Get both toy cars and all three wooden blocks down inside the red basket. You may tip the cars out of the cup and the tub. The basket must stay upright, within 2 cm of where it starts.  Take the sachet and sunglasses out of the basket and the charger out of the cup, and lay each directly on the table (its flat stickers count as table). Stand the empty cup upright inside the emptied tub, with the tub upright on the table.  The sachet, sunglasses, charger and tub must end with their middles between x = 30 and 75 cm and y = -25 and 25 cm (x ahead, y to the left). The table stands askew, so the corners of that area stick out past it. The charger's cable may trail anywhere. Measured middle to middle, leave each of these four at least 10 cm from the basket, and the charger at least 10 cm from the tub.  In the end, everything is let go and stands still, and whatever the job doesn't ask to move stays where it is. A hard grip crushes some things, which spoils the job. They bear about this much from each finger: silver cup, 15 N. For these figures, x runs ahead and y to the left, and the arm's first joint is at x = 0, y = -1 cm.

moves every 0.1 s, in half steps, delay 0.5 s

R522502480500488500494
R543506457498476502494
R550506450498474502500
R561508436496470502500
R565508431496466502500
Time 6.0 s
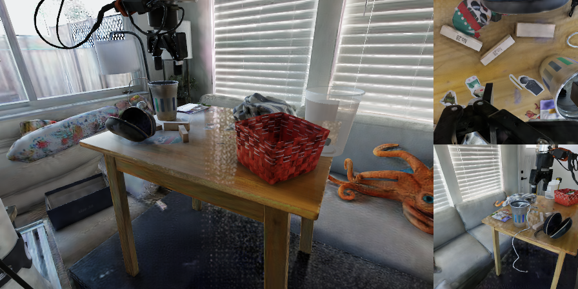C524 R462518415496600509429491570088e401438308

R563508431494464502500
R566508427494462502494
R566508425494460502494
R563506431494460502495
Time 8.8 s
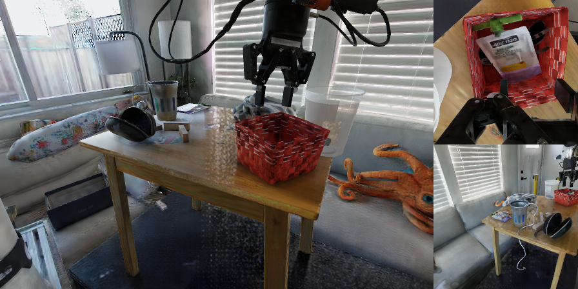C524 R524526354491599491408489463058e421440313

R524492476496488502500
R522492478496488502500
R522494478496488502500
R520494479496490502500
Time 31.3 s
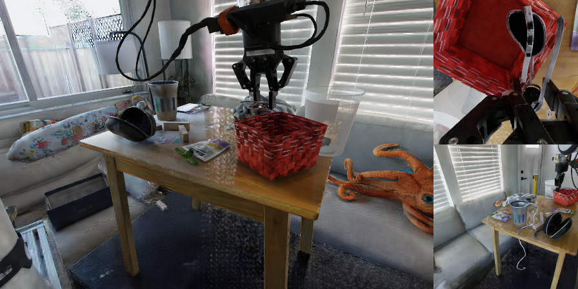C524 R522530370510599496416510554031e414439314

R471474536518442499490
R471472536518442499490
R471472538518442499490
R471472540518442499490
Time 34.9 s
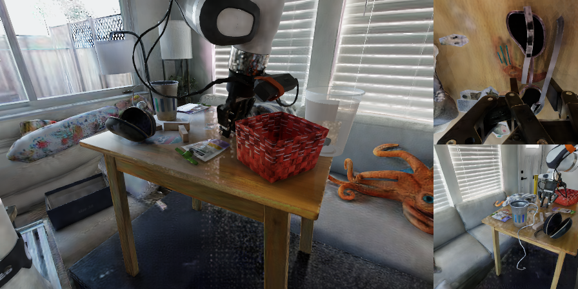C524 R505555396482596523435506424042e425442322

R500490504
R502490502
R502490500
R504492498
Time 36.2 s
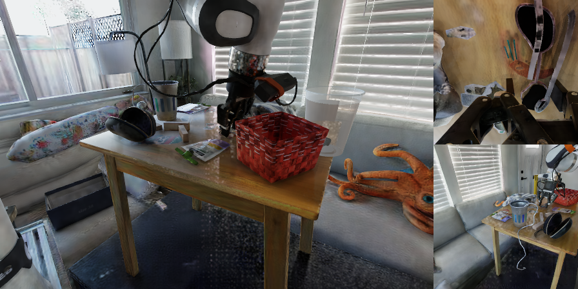C524 R505554398482595526437509423046e425442322

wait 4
R494468498498502500495
R490436497498504500495
R468430494490518497500
R449438488482530495500
R429458483477538492492
R415478479475542490492
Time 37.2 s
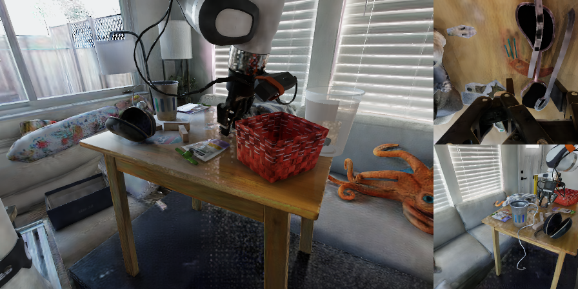C524 R505553398482595526437509423045e424441322

R414488475475544490494
R418492474475544488500
R424492474475546486492
R426490474475546484492
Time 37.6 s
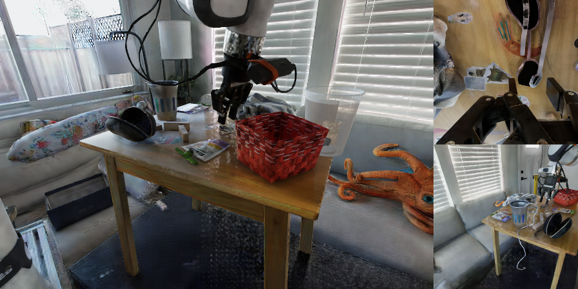C524 R502545398484596524430506428040e420440318

R430492477477544484494
R438494477479538486500
R448496476481534489500
R469498480487522491500
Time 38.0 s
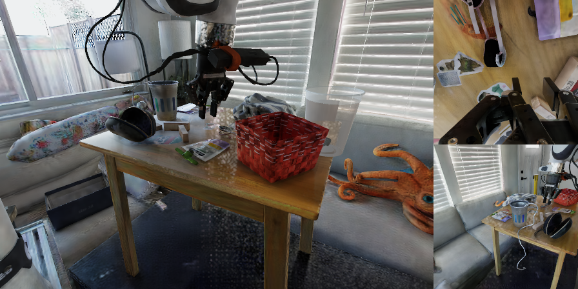C524 R488542396489598514417499444032e410438312

R487510483491514491500
R497518486494510494500
R503524488494508494500
R505526492496506494500
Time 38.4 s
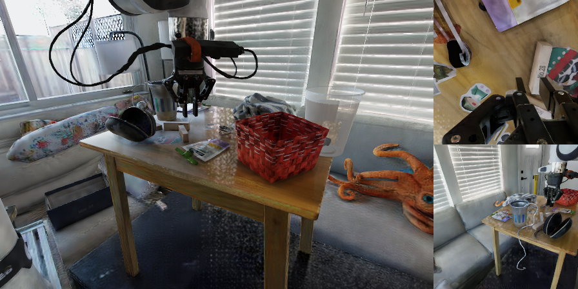C524 R477541395496600505408498462024e402438308

R506524496497504492500
R508526501497504492500
R510526503497504492500
R512522503499502492500
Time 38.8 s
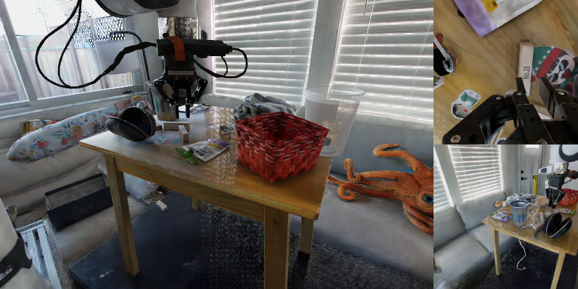C524 R473541393497600502405497469024e399438307

R514518505499502492500
R516514505499502492500
R516510505499502492500
R515510507499502492500
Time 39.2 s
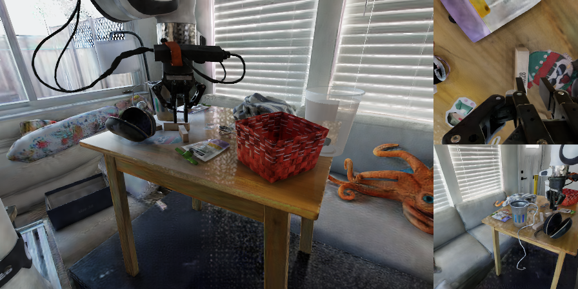C524 R472544392496600500405497470024e399438307

R515510507499500492500
R512510505498500494500
R508508503
R506504500
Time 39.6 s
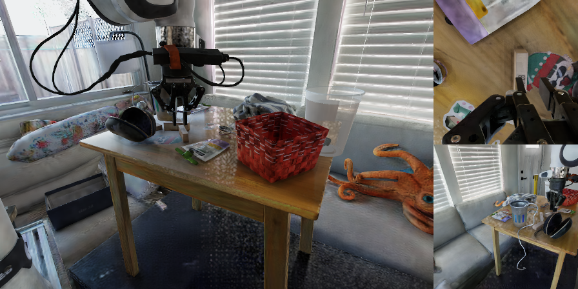C524 R472545391497600500404497471024e399438307

R504500498
hold
hold
hold
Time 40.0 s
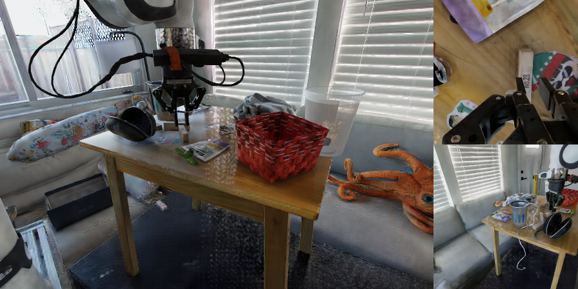C524 R473546392500600500404499471024e399438307

hold
hold
hold
hold
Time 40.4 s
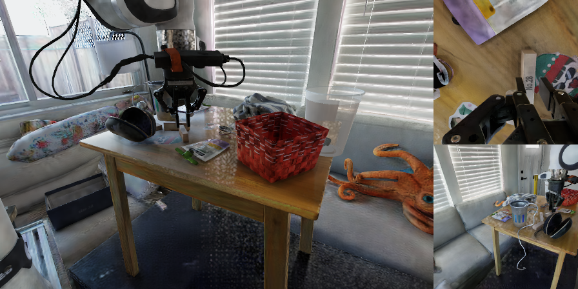C524 R474547392500600499404500471024e400438308

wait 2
R500506500
R500512500
R500518502
R500518500
R500524500
R500528500
R500530500
R500530500
R500524500
R500518500
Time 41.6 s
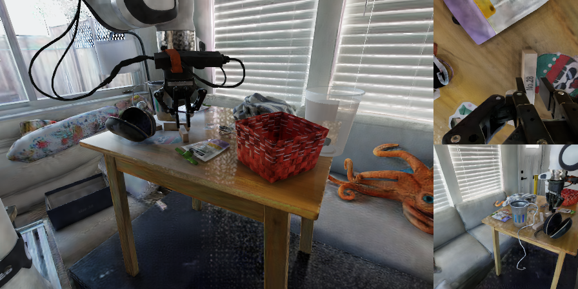C524 R474548392500600500404500471024e400438308

R500514500500500500476
R500512500500500500476
R500510500500500500479
R498508500500500500486
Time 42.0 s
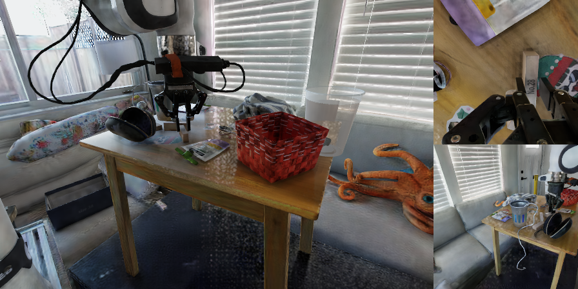C524 R474550392500600500404500471024e400438309

R498508500500500500486
R498508500500500500486
R498508500
R498508500
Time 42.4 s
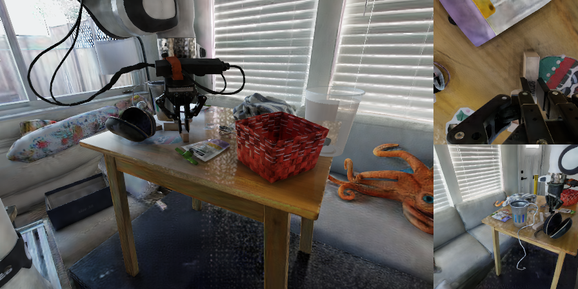C524 R474551392500600500404500471014e401438309

R498508500
R498508500
R498508500
R498508500
R498508500
R498508500
R498508500
R498508500
R498508500
R498508500
R498508500
R498508500
R498508500
R498508500
R498508500
R502478496
R506448494
R534424469498498506490
R563400443495494510490
R578398430495492512490
R578406428497492512490
R569418433497490512490
R544438455497492510490
R541442459495490512490
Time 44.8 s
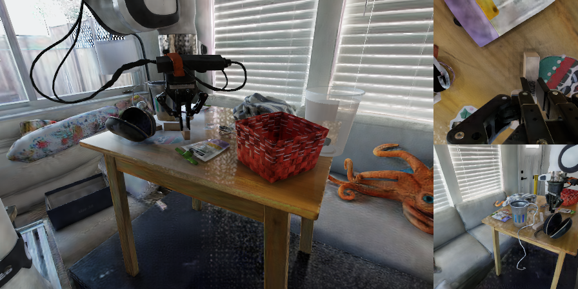C524 R476548391500600499404500471014e401438309

R545442457495490512490
R556438450495490514490
R549446460497492512490
R551444458497492512490
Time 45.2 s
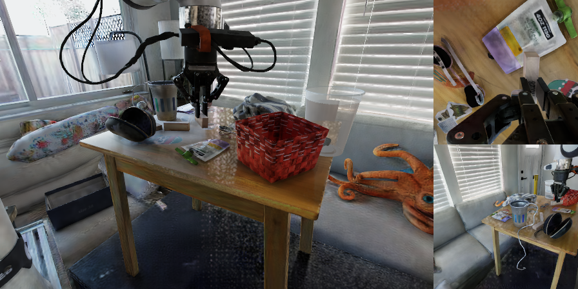C524 R488537381497600498405496469014e402438307

R554442456497490514490
R558436450495490514490
R547444459497492512490
R552448456497492512490
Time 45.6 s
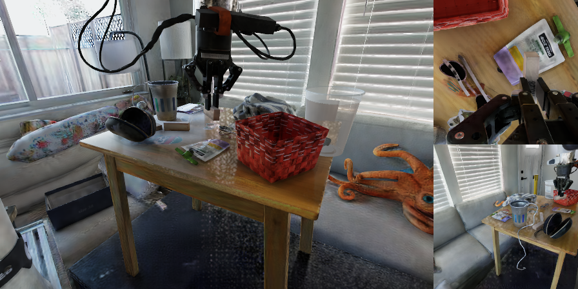C524 R495531375494600496406493467014e404438308

R556452452497490514490
R562450445495488516490
R549458458497490514490
R551482458497492512490
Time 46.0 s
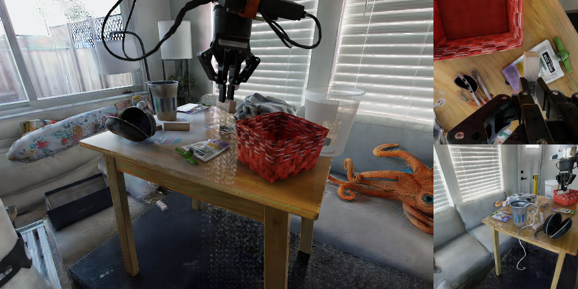C524 R502525368491599495407489464014e408438309

R551506458497490512490
R554522450497490514490
R544542453497492514490
R535558461497492512490
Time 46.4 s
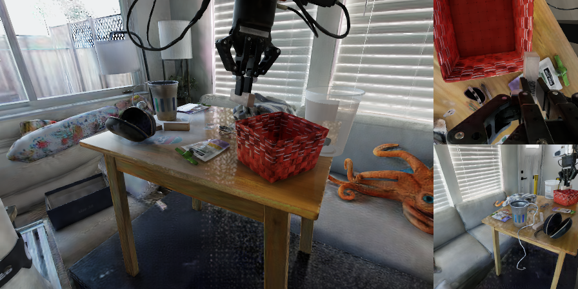C524 R511521361487599493409486462014e413438311

R524554474499494508490
R511558485502494504490
R499556490502494502490
R491550489
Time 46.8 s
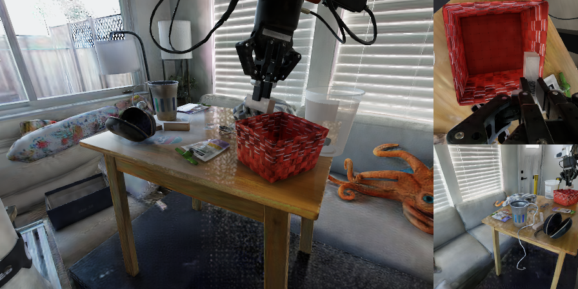C524 R518524355484598491410482460014e420440314

R489542491
R491532491
R492524493
R494516494
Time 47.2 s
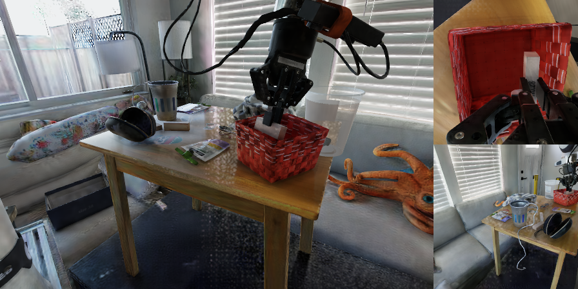C524 R522535351480597489412477459014e426441317

R496510494
R498506494
R500506494
R500506494
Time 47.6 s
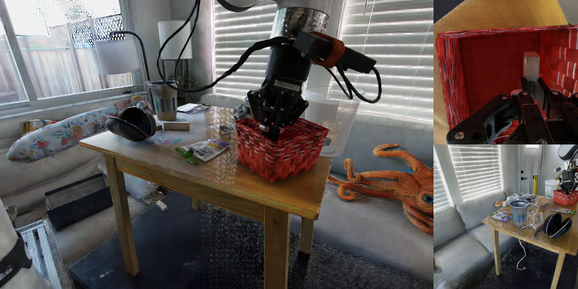C524 R521544350480597488412477458014e428442317

R500506496
R500502496
R500496496
R500492496
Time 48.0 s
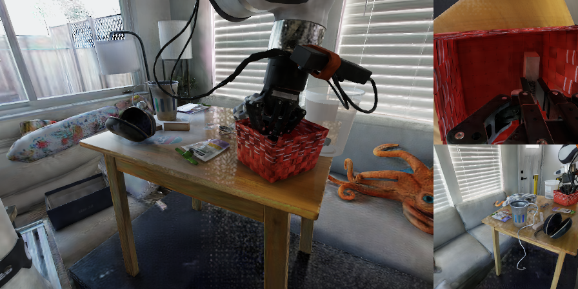C524 R520548350480597488412477458014e428442317

R500492496504498500514
R500492496504498500510
R500492496504498500510
R498492500
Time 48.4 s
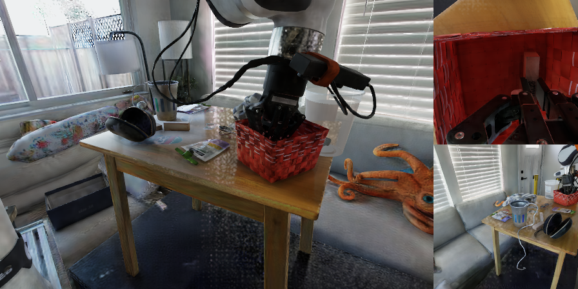C524 R520550350480597488412477458014e429442318

R496492504
R495492508
R495492508
R496494506
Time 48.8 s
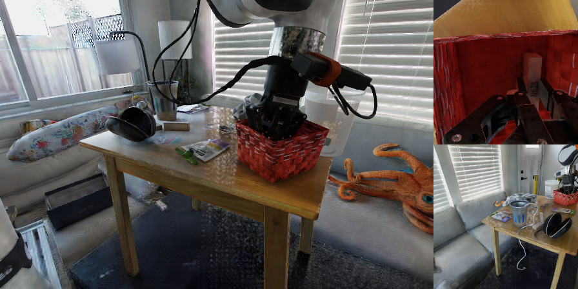C524 R521550349480597489412477457023e429442318

R496494504
R496498502
hold
R496502498
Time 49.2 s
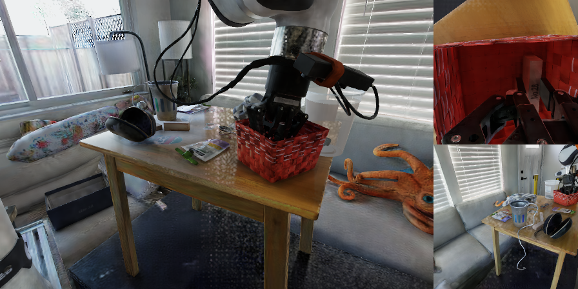C524 R521550349480597489413477457024e429442317

R496502498
hold
hold
hold
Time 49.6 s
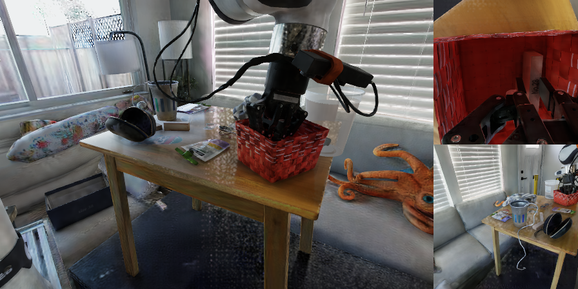C524 R521549350481598490413478457024e428442317

hold
R502464500
R502432502
R503390512500498500500
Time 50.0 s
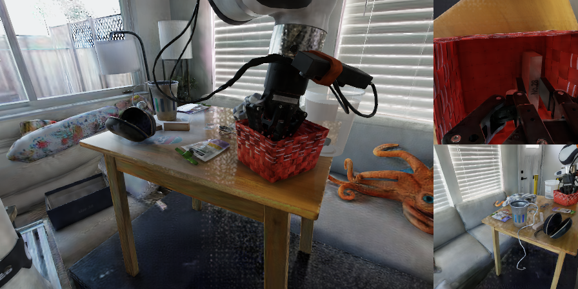C524 R521549349480598490413478457024e428442317

R506362525500494500500
R487386543502484498500
R467422560502476496500
R449458568502470496500
R438486572502466498500
R433502567502464498500
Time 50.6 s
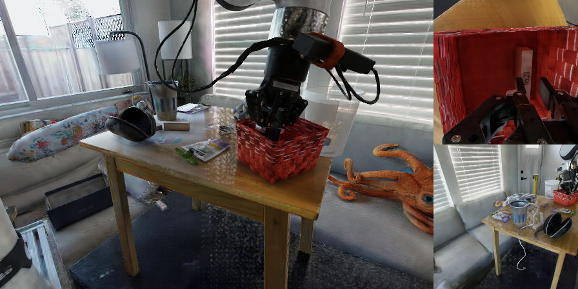C524 R520541350480598491413478456024e426441316

R431510561504466496500
R433516561504466494500
R437518563507466492500
R437520565507466490500
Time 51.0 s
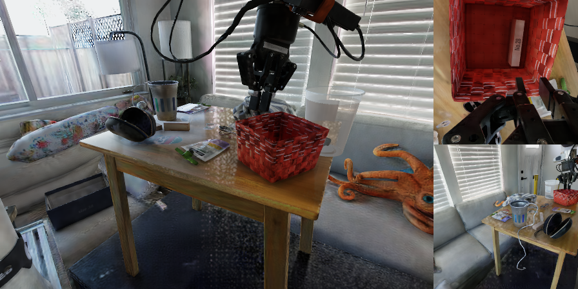C524 R516528359484598491418482446024e420440314

R437522567509466491500
R437522567509466493500
R437522567509466493500
R437522567509466493500
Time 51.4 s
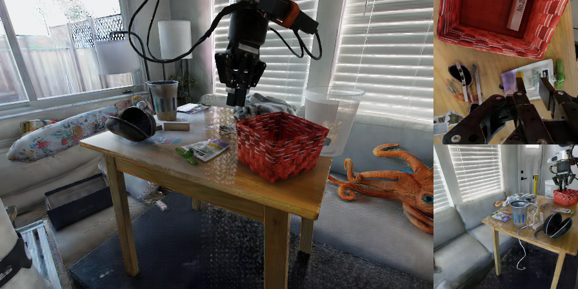C524 R505528369485598490429483432024e415439313

R437522569509466493500
R437522569509466493500
R439520570509466491500
R439520570509466491500
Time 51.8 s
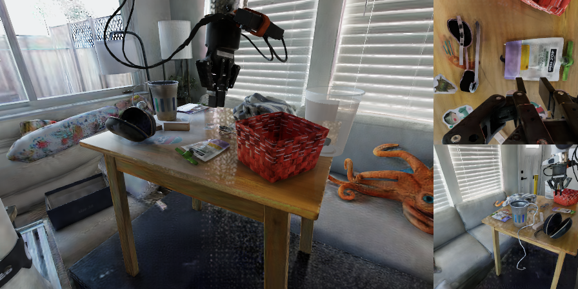C524 R495531379490599491442487420024e411438312

R439520570509464493500
R439520570509466493500
R445520566509468493500
R451518560508472495500
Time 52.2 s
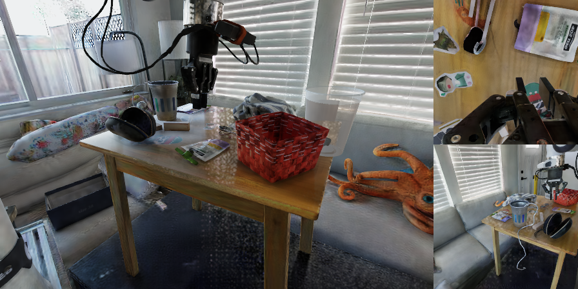C524 R484534389493600493456491410024e407438311

R460516551506476494500
R475512536506484496500
R488518525504490496500
R497524518504494498500
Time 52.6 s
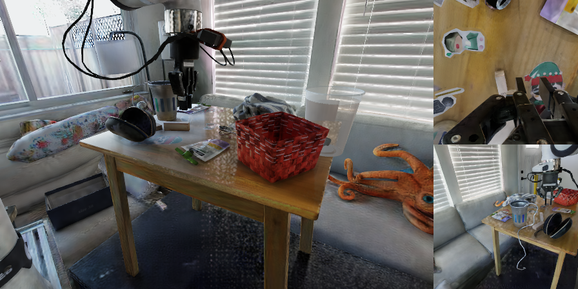C524 R474537400497600496473495404024e406438311

R501528514
R501530514
R501528516
R501528518502496498500
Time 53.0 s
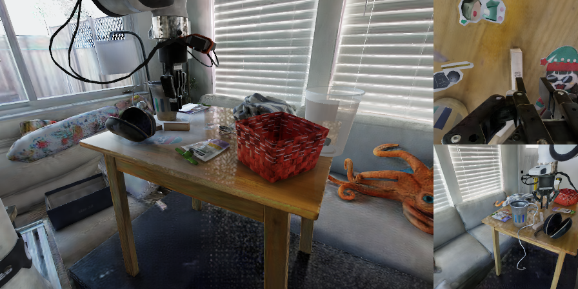C524 R467539406499600498484498401024e405438311

R500528520
R500528520
R503522518
R503516516
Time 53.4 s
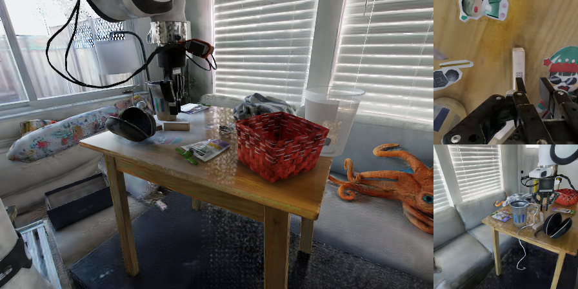C524 R467542406500600499485499401024e405438311

R505510516
R505508516
R505508516
R505508516
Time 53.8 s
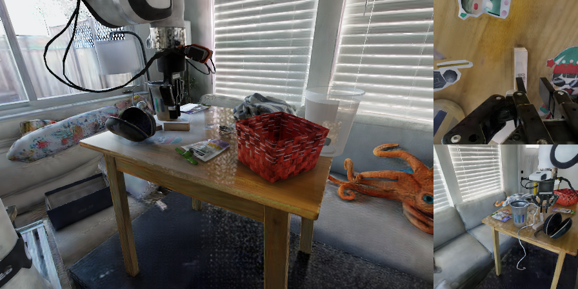C524 R466545406500600500486500401024e405438312

R505506514
R505504510
R506502506
R508498503
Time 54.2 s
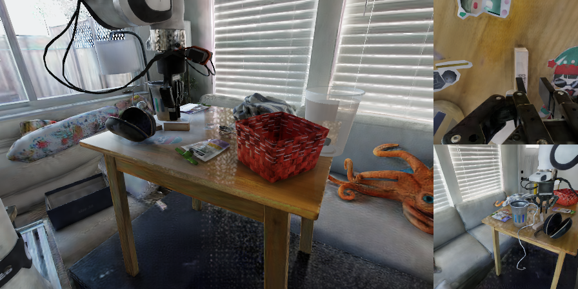C524 R466546406500600500486500401024e406438312

R506496502
R504496500
hold
hold
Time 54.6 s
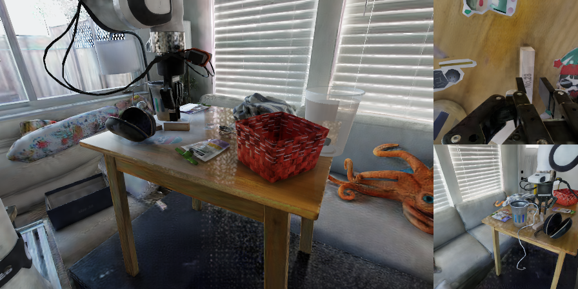C524 R466547408500600500487500401024e406438313

hold
hold
hold
hold
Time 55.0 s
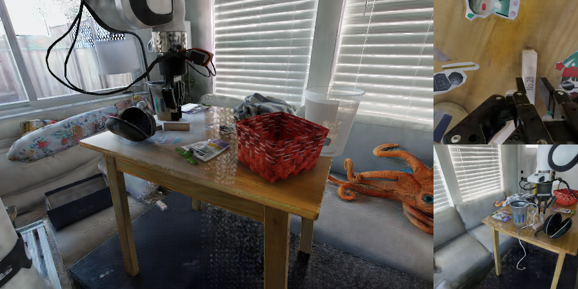C524 R467547409501600500487501401024e407438314

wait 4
R498508498
R498514498
R498520498
R500518500
R500520500
R500522502
R502524502
R502524504
R502520504
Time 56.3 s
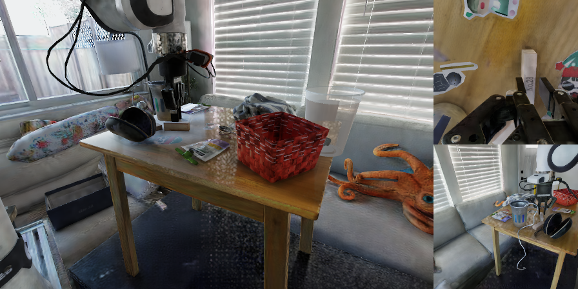C524 R467548408500600499487499401024e407438314

R504514504
R504508504504500496476
R504506504504500496476
R504506504504500496479
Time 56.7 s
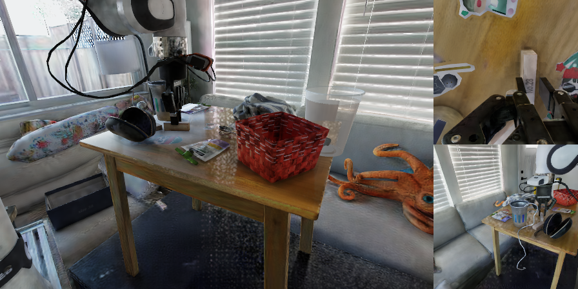C524 R466550408499600498487498401024e408438315

R504506504504500496486
R502506502502500498486
R500506500502500498486
R500506498
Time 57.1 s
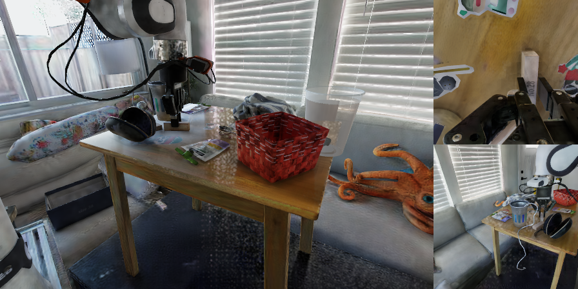C524 R466552408499600498487498401018e408438316

R498506498
R498504498
R498504498
R498504498
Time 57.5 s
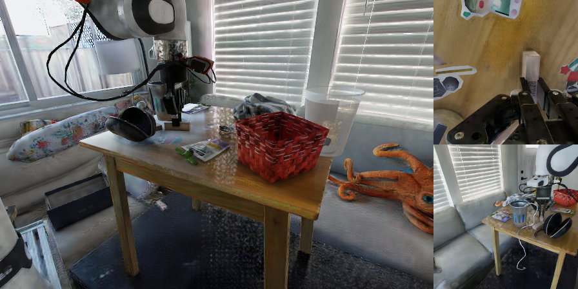C524 R467552409500600500487499401015e408438316

R498504498
R498504498
R498504498
R498504498
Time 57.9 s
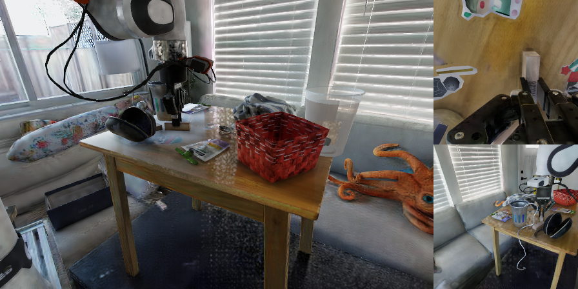C524 R467552409500600500487500401015e408438315

R498504498
R498504498
R498504498
R498504498
R498504498
R498504498
R498504498
R498504498
R502474494498502500490
R509442491500504500490
R528430472502514498490
R546420453502522498490
R559420438502530498490
R546434445502526500490
R546440443502528500490
R547442441502530500490
R553442436502534500490
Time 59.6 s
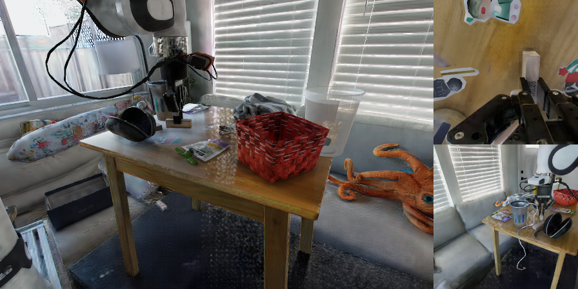C524 R469548408502600502485502401015e407438314

R542448443500528500490
R545446441500528500490
R547444439500530498490
R555440434500532498490
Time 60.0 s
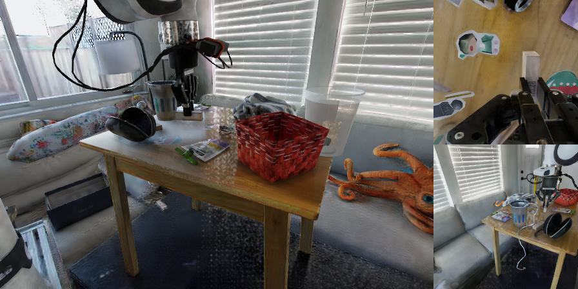C524 R478541401504600505473506404015e404438309

R544446443500528498490
R549444442500528498490
R551442442500530498490
R557438436502532500490
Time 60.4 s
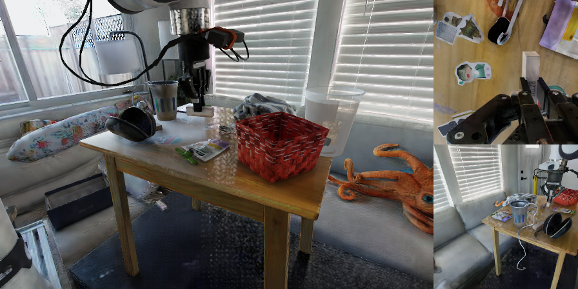C524 R486536394506600507461509408015e402438306

R546444445500528500490
R549444442500528500490
R551442440500530500490
R557440434500534500490
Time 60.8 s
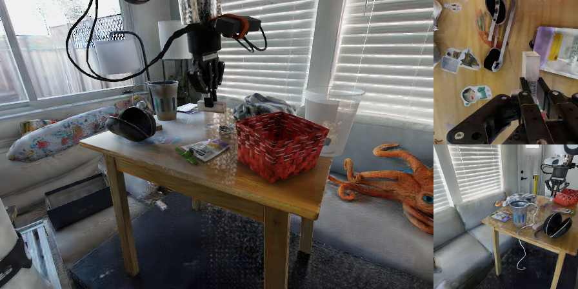C524 R494532386509599509449512415015e400438304

R546446443500528500490
R551452442500530500490
R555460438502532500490
R563462431502536500490
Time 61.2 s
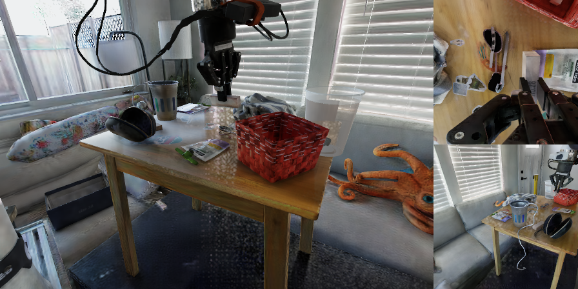C524 R502526379512599510439515422015e400438302

R552468444502528500490
R556488446500528500490
R560508450502528500490
R570524447502532498490
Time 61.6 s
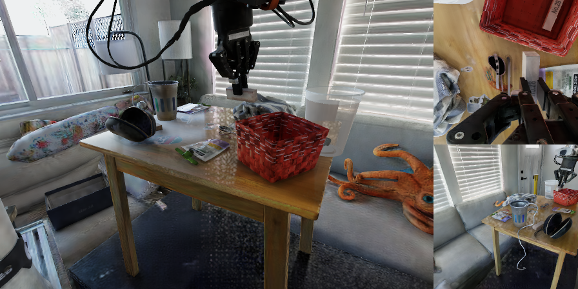C524 R510522371515598511430518431015e400438302

R559522456500526498490
R551540464500522500490
R542554473500520500490
R538558477500516500490
